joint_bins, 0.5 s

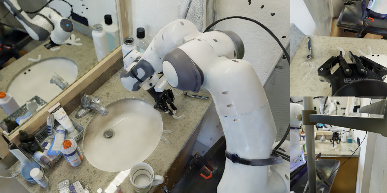R joints -12 44 -3 -99 -19 101 -20, 434 -197 45, -69 -17 -70, -24 97 1, 32. Camera 56 347 942, 46 -44 -77, -69 -72 0

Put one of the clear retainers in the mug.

129 130 127 119 124 140 129 94
